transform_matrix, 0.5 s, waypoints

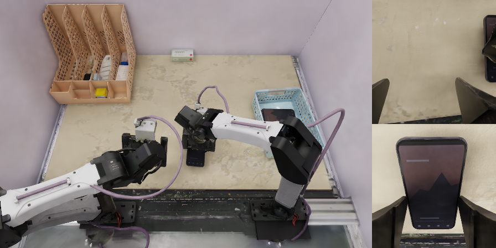R 228 -18 50, 30 3 -95, -10 -99 -6, 70. L 186 152 137, 78 -8 -62, -11 -99 0, 88. Camera -111 33 859, 48 -1 -88, -2 -100 1
right matrix: 0.950 -0.103 0.296 0.228 -0.117 -0.993 0.032 -0.018 0.290 -0.065 -0.955 0.050; gripper: 0.070
left matrix: 0.617 -0.110 0.779 0.186 -0.071 -0.994 -0.084 0.152 0.784 -0.004 -0.621 0.137; gripper: 0.088

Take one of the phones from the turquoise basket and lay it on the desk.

right matrix: 0.961 -0.115 0.252 0.214 -0.106 -0.993 -0.046 -0.034 0.256 0.017 -0.967 0.010; gripper: 0.028
left matrix: 0.617 -0.109 0.779 0.186 -0.072 -0.994 -0.082 0.152 0.783 -0.005 -0.621 0.137
